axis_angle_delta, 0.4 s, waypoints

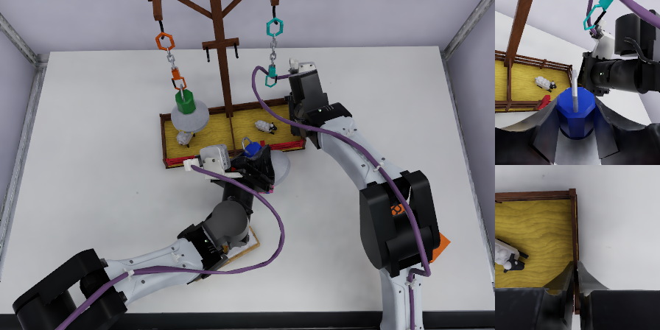R 519 -151 41, 59 5 -81, 12 -99 3, 4. L 382 -40 185, 99 -14 1, -12 -83 55, 36. Camera 68 -35 899, 37 2 -93, 0 -100 -2

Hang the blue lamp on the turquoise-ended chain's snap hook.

right position: -0.5 0.4 0.2; rotation: 0.60 0.70 0.37 1.6; gripper: 0.0
left position: 0.0 0.0 0.0; rotation: -0.86 -0.51 -0.01 0.1; gripper: 0.0
